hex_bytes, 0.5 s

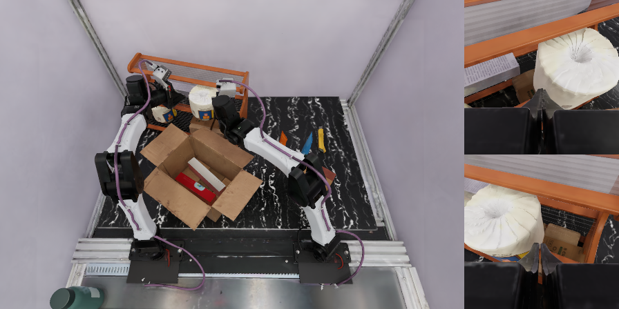R -59 712 659, -17 22 96, 98 11 15, 0. L -214 713 706, 69 22 68, 72 -11 -69, 0. Camera 975, -2 86 51, 100 2 0

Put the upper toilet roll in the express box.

8078448F1800800800FFF80A7A28E58047F87F7FFF
